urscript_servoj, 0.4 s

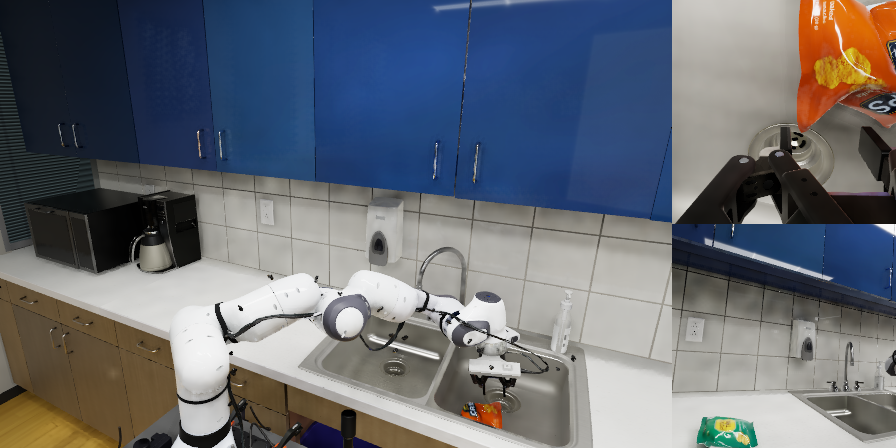R joints -37 73 -15 -46 18 129 -60, 603 -586 -33, 14 -13 -98, -13 98 -15, 54. Camera -575 -641 837, 85 44 -29, 46 -89 0
servoj([-0.6458, 1.2799, -0.2664, -0.8050, 0.3136, 2.2538, -1.0509])
rq_move(99)

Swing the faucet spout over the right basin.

servoj([-0.5998, 0.8791, -0.2502, -1.2445, 0.3925, 2.3336, -1.1109])
rq_move(100)
